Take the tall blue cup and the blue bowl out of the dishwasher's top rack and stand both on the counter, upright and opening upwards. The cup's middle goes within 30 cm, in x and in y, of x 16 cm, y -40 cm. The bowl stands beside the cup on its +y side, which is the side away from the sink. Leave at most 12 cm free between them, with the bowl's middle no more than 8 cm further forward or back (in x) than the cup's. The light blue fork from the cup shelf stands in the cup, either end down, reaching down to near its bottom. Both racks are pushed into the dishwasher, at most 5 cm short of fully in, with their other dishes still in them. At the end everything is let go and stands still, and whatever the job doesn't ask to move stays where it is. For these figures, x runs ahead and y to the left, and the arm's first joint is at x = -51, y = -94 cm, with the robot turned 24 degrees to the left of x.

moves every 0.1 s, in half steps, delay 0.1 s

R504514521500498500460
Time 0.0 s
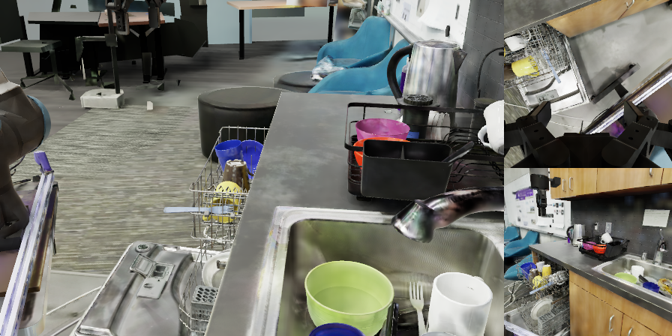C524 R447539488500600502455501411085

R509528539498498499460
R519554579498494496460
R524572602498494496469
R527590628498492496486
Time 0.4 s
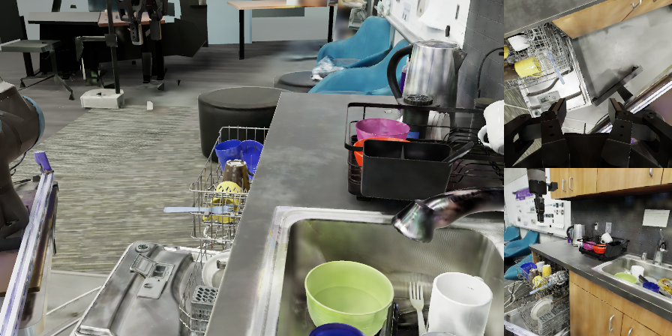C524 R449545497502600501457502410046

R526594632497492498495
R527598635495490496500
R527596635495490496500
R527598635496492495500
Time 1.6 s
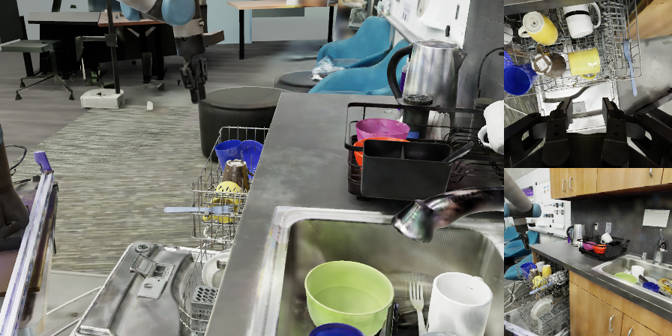C524 R466595570512599496473500404036

R530596634496490495500
R530596634496492495500
R528594633495492496500
R530596634496492495500
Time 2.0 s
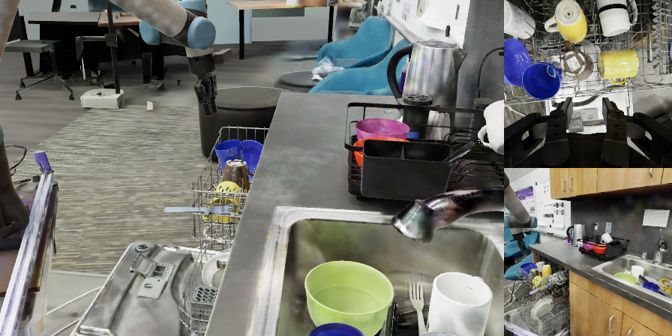C524 R472611595516599495479498402036

R530596634496490495500
R527592625496492495500
R523586617495492496500
R517566585497494498500
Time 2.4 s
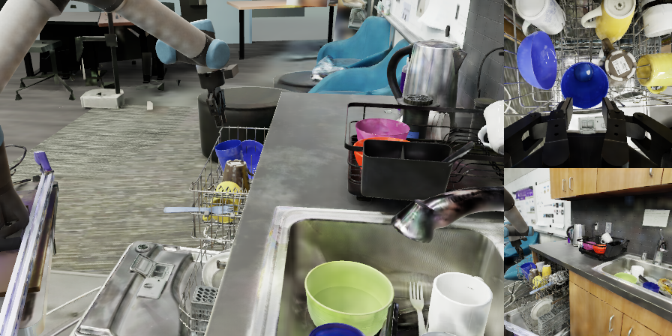C524 R477627619519598494484497401036

R510548560
R504524525
R500514510
R497506498
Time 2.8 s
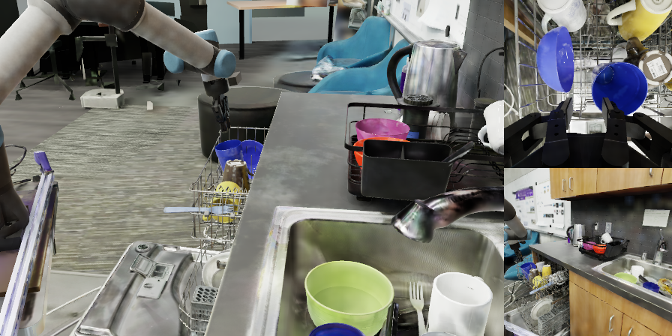C524 R480635629521598494486497401036

R497506498
R497506498
R498504496
R497504498
hold
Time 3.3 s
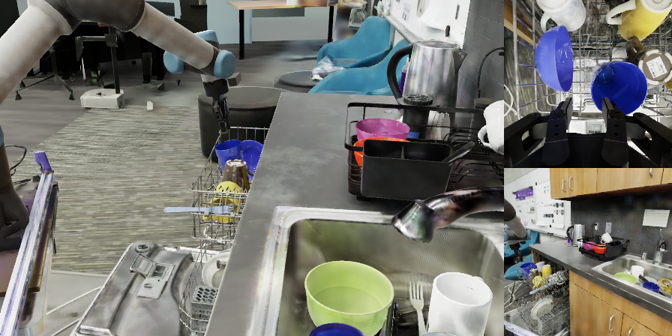C524 R479635629520598494486497401036

hold
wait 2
R510520493497500500500
R522540487
R529564484496500502500
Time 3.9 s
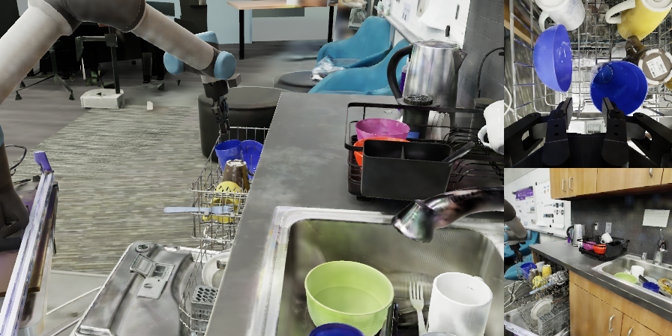C524 R480637628520598493486496401036

R527572488
R519570492
R515558494
R510534497
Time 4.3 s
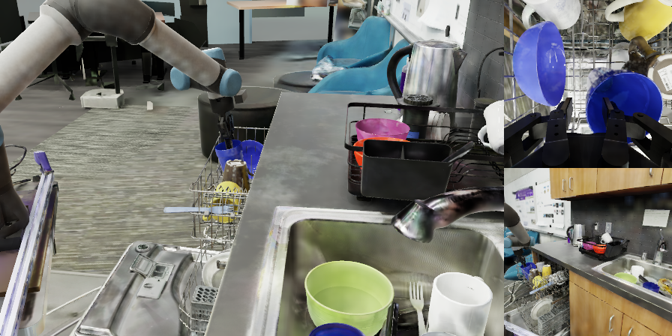C524 R484649626519598491486494401036

R506514499
hold
hold
hold
R503500500500500500464
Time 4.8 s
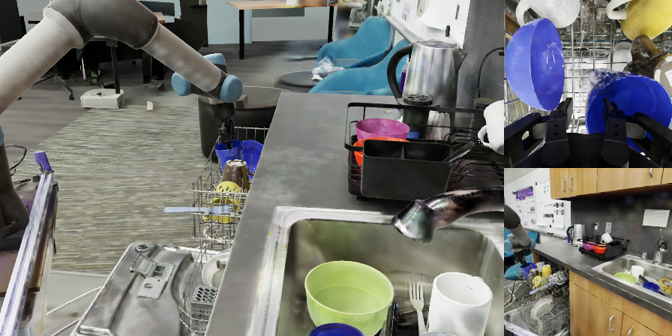C524 R484652626519598491486494401036

R503498500500500500464
R500500500500500500467
R500500500500500500483
hold
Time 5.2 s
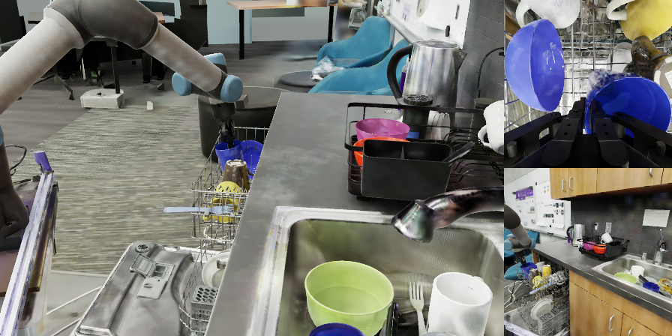C524 R485652626519598491486494401004

hold
R494476501
R489452502
R482410501
R478386503
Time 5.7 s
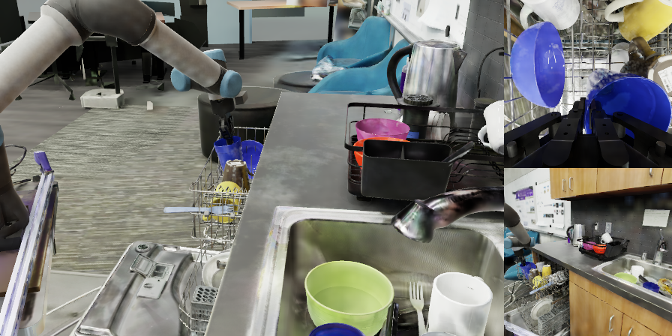C524 R484647626519598491486494401005

R477364498500500503496
R480362493501500506496
R488354483503500512496
R494350478505500516496
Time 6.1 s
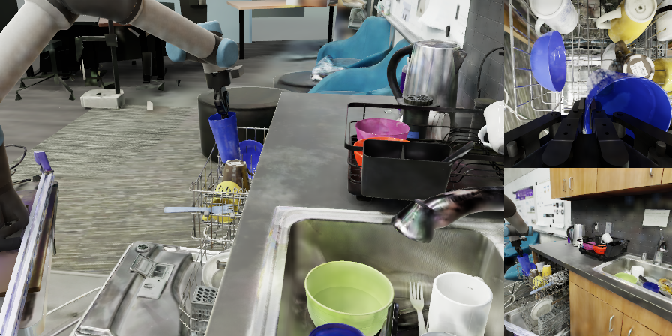C524 R480625625516598491486493401005

R500352470504500521496
R503358465503500522496
R504392471504500518496
R504420481503502512496
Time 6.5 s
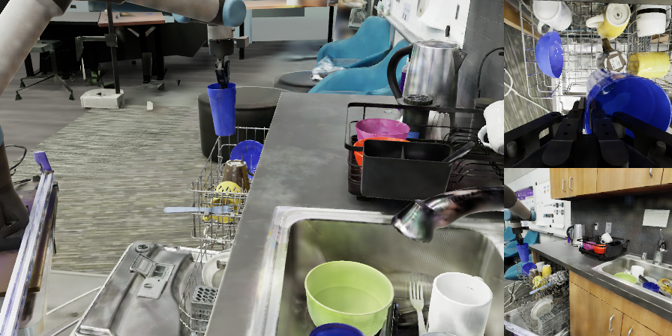C524 R480601619503600493487493401005

R502460491
R502476497
R500492500
R500492500
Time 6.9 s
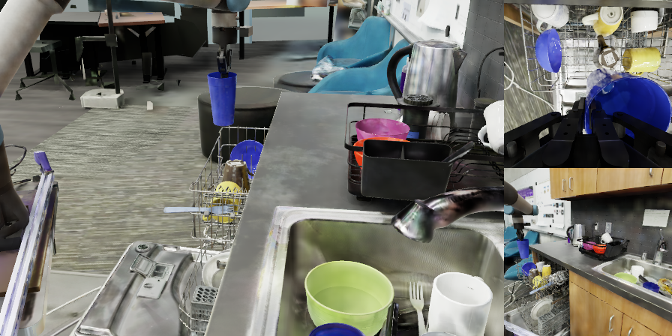C524 R480594618499600494487494401005

R500494500
R500494500
R500496500
hold
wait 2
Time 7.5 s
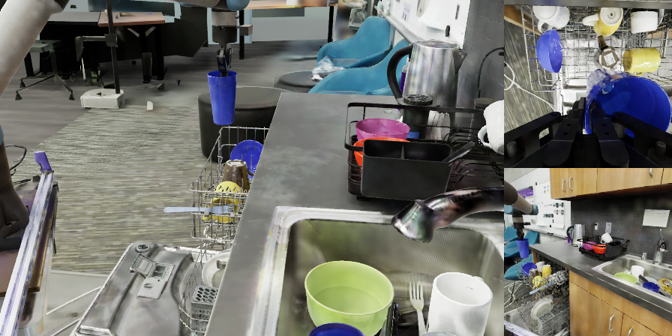C524 R480593618499600494487494401005

hold
R514486485
R527472470
R555448439
R570434420
R590432400
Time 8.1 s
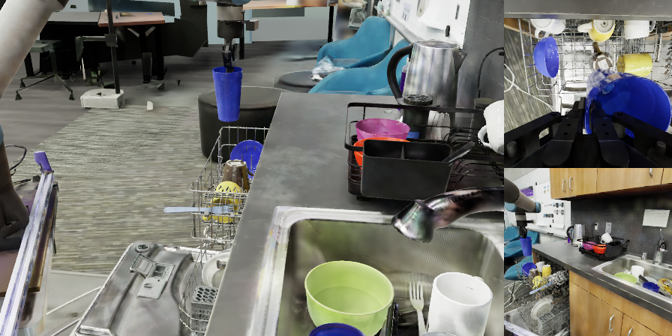C524 R486587611499600494486494401005

R593440395
R601460388
R600472385
R603490382
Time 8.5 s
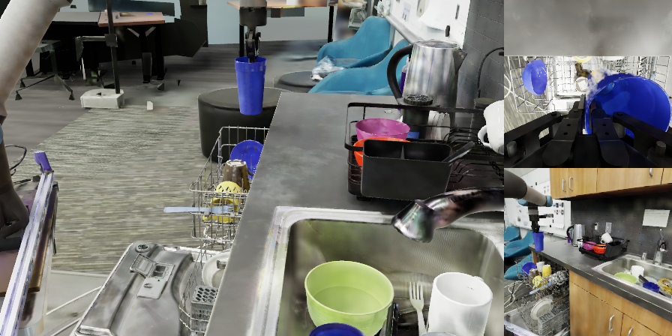C524 R501578594499600494486494401005

R603498382
R602506386
R600510390
R581528411
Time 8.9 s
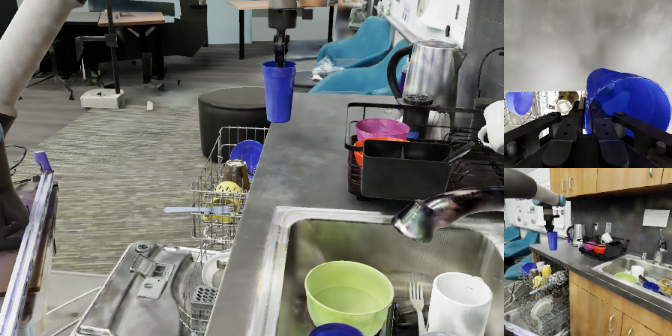C524 R522577571499600494486494401005

R565542426
R537552460
R518552479
R502538497
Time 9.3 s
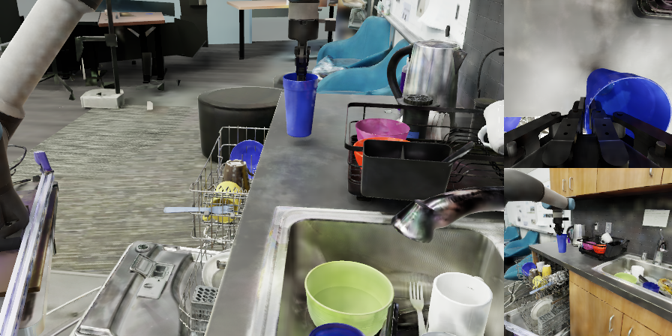C524 R532583559500600495486495401005

R501522498
R501510498
R501510498
R500508500
R500508500
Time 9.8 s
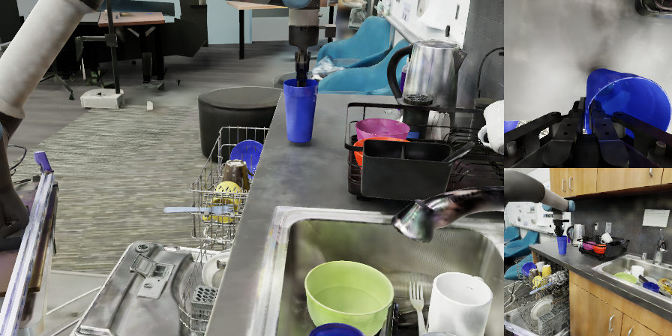C524 R532586559500600495486495401005

R500506500
hold
hold
hold
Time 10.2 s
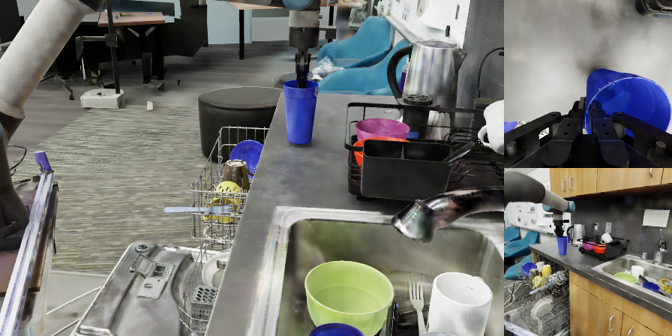C524 R533587559499600494486494401005

hold
R500502500
R500504500
R500506500
R500504500
R500504500
R500506500
R500506500
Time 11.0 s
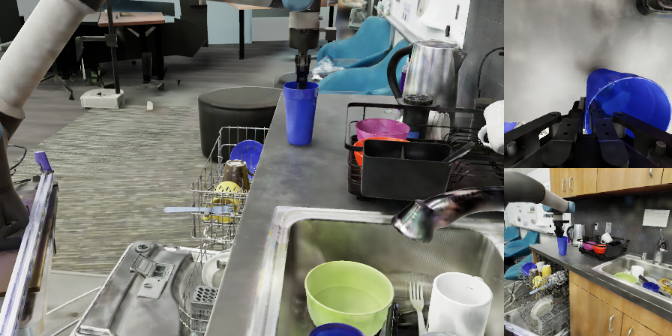C524 R533587559499600494486494401005

R500506500
R500504500
R500506500
R498506499
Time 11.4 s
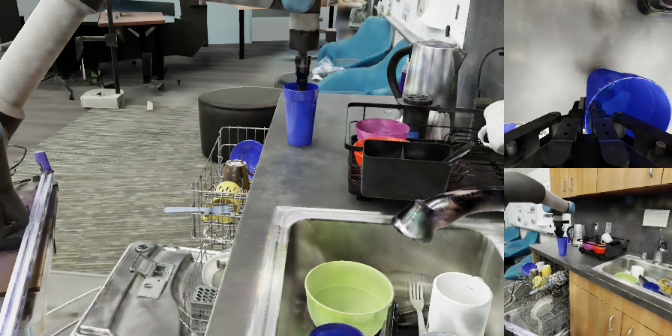C524 R533588559499600494486494401005

R498506499
R498506499
R500500500
hold
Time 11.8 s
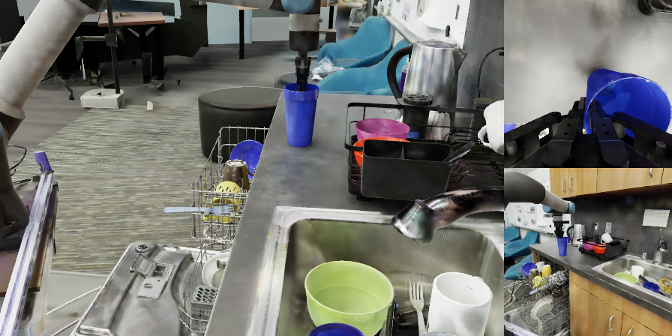C524 R533589559500600494486494401005

hold
hold
hold
R500502500500500500531
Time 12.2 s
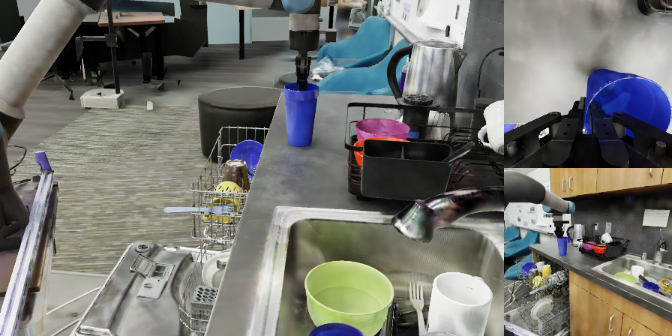C524 R533588559499600494486494401005

R500500500500500500531
R500476500500500500531
R500454503500500500517
R494432511501502498500
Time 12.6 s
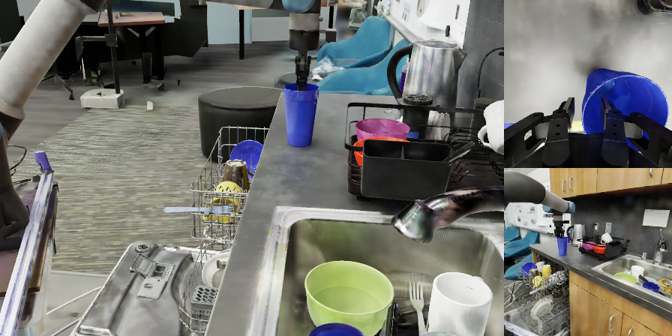C524 R533587559499600494486494401034

R487426520505502496500
R460448547512508491500
R440474570518512489500
R412496599525518486500
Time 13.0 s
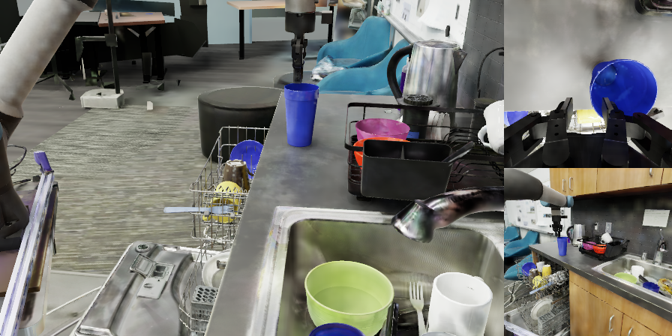C524 R529578564501600498484498401036

R400498610529518484500
R399518622532520481500
R406536622533522479500
R426564619534524481500
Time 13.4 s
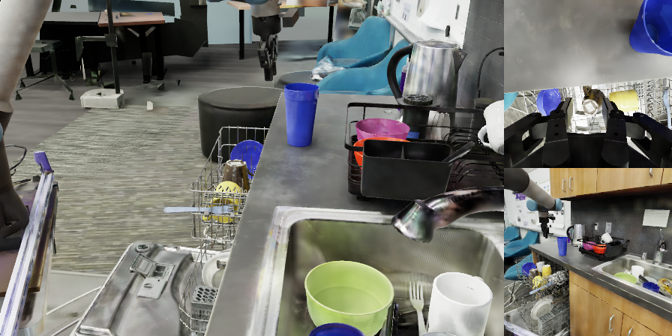C524 R511581584512598514473517405036

R438582616536524482500
R459602609536524482500
R466614602533522482500
R480624594530522483500
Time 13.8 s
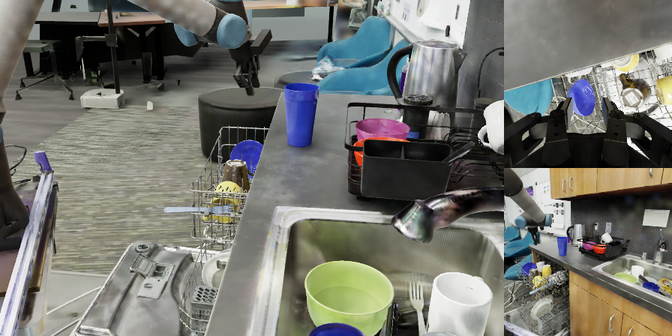C524 R502595602525592530464538415036

R485630591530520483500
R491634586530520483500
R492634584531520485500
R494626578528518486500
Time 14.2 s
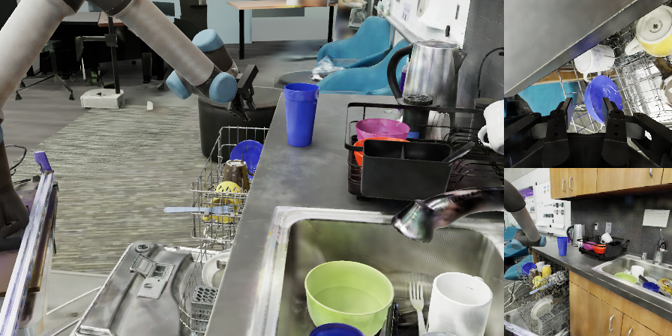C524 R499621620541580544458559431036

R496612572525518486500
R496580552518512489500
R498554536512510494500
R500522517507504498500
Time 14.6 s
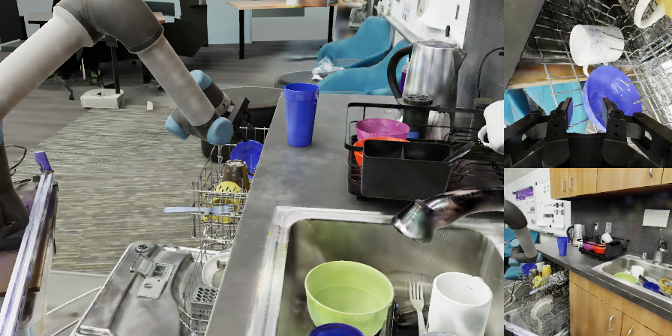C524 R498640631551570550457571444036

R500506510
R500496503
R500496503
R500496503
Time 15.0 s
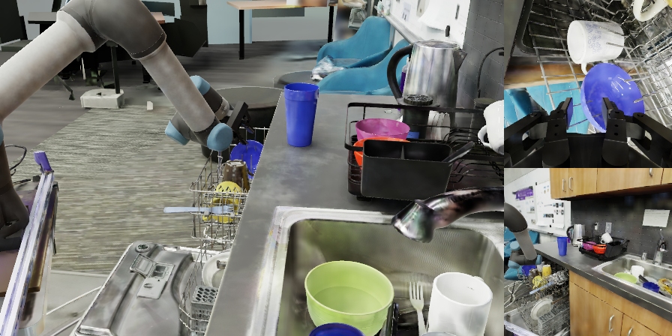C524 R498643633553568550457573447036

R500496503
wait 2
R513514512
R525530526
R539548539
R543556542
R540554537
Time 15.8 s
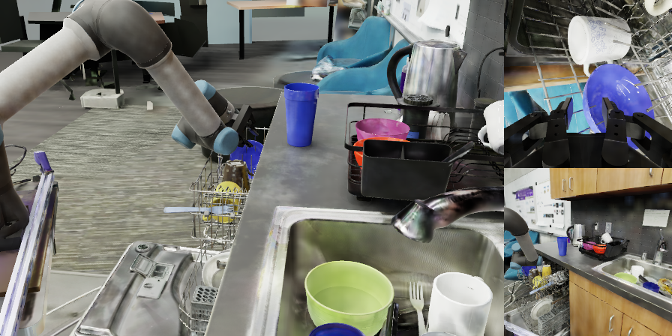C524 R503648638553568551457573447036

R532546531
R515526516
R505512506
R498504499
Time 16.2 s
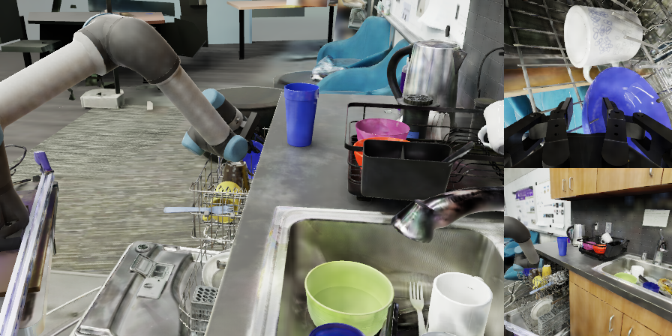C524 R508654643553568551457573447036

hold
hold
R498504499
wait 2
R498502499500498500464
R498502499500498500464
R498500499500500500467
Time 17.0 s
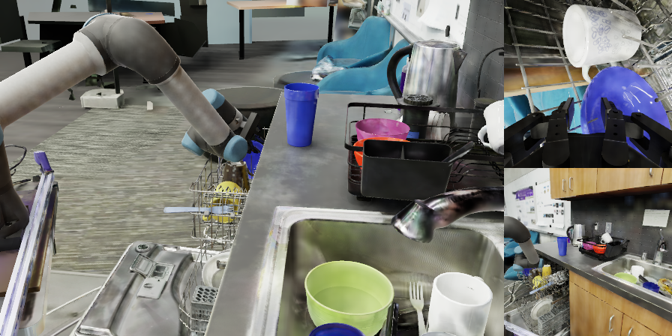C524 R508655643552568551457573447025

R501498498500500500483
R500506497499500502493
R500506497499500502493
R499486494499500502493
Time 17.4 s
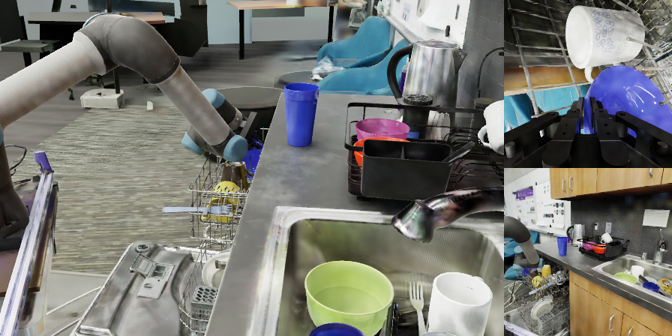C524 R508654643553568552458573447008

R496466495
R493432492
R490410493
R484388491494498498493
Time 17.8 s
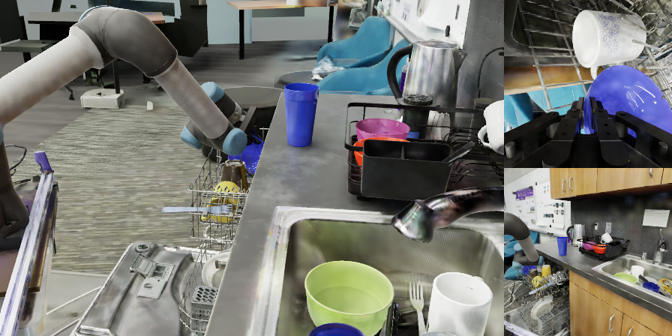C524 R507647642552568551457573446008

R483382490492498497493
R475372486485494494493
R470370480482492494493
R466374479478490493493
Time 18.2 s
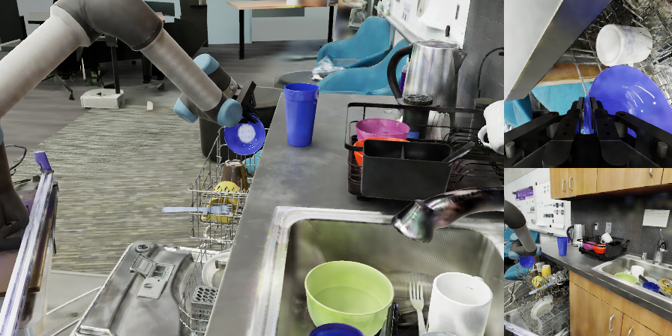C524 R503627640552571548459570441008

R467384481479492494493
R475412486484494495493
R483436490490496497493
R494468495
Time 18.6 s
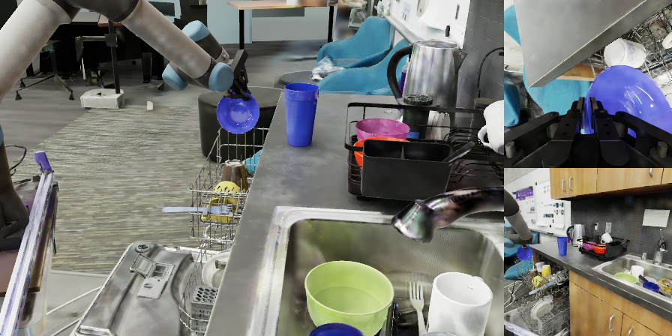C524 R498610637552575541464563431008

R497482498
R500492500
R500492500
R502490501
R502490501
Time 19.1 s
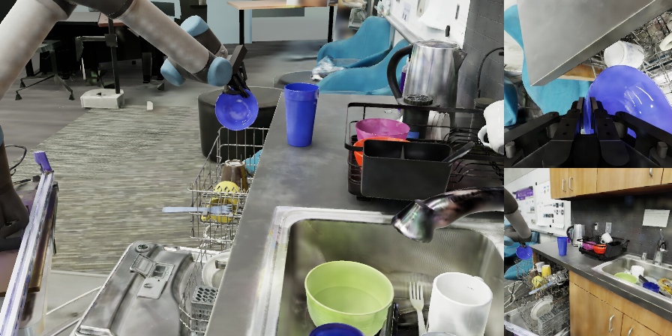C524 R497607636552576540465562430008

R502494501
R500496500
hold
hold
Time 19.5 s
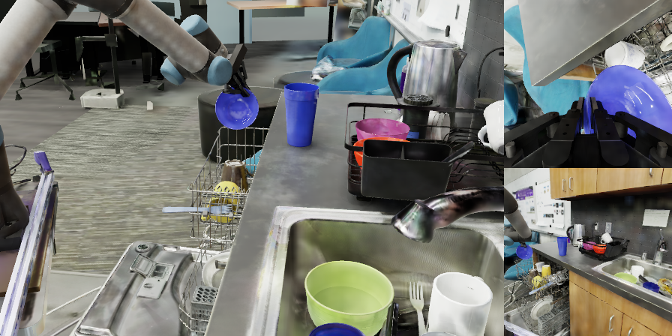C524 R497607636552575540465562430008

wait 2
R506490495488494496493
R514480488475490494493
R530462477453480490493
R538452469440476487493
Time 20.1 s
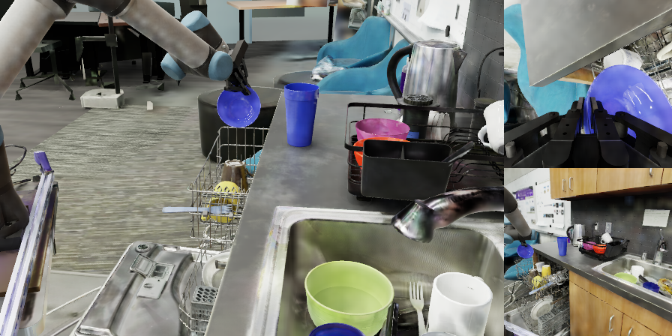C524 R498605635552578535470555422008

R553450459429470485493
R557456453426470485493
R576470442426470485493
R587482430426472485493
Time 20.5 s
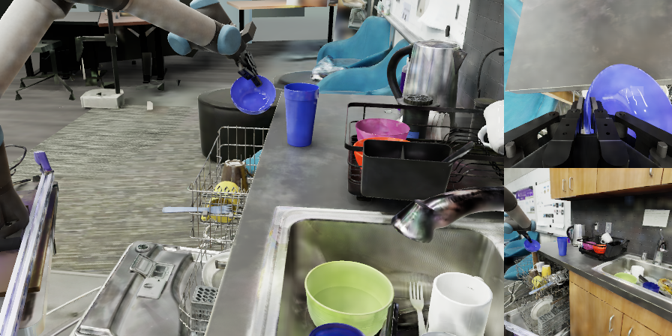C524 R508596627556582509489518402008

R607504417431472486493
R615518409432474487493
R609538417444478491493
R594546428453484493493
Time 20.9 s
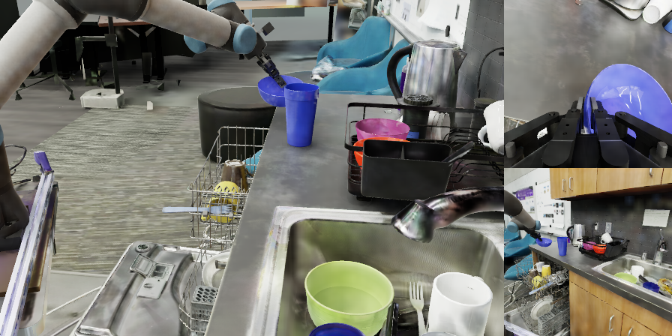C524 R524594615563577488505480402008

R558560456472490497493
R532570474484496498493
R509566492
R505556494
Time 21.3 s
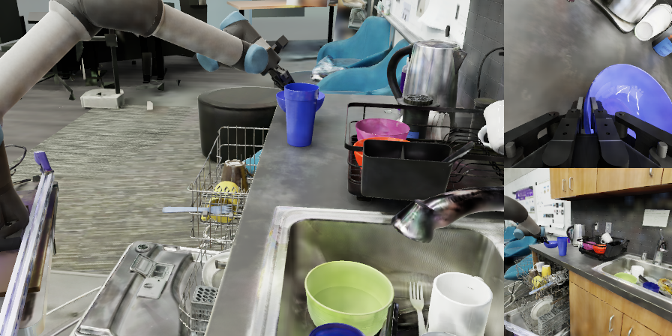C524 R536602606567570477511460409007

R502542497
R502538497
R501526496
R501518496
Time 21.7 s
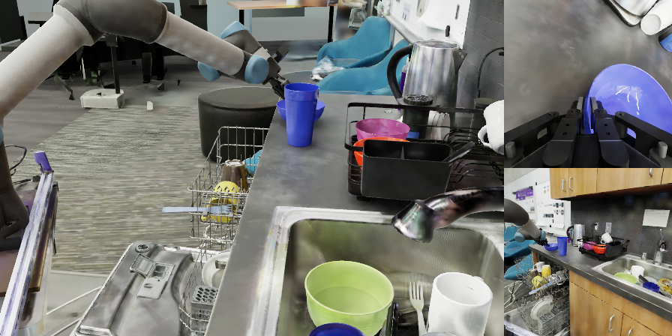C524 R537610605567570476511459409007

R501512496
R502510497
R502510497
R502510497
